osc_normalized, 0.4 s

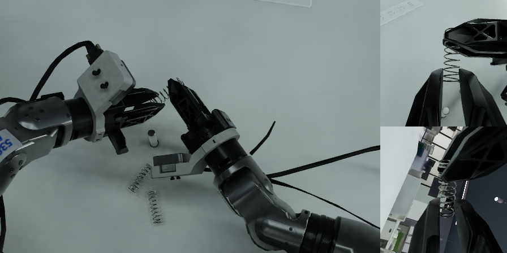R 334 68 170, 74 68 -2, -27 32 91, 14. L 313 96 157, 52 -70 -49, -76 -64 11, 15. Camera 104 10 705, 32 5 -95, 17 -99 0

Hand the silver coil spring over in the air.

[0.004, -0.001, 0.002, 0.003, -0.002, -0.006, 1.00, 0.006, -0.001, 0.004, 0.001, 0.007, -0.007, 0.12]
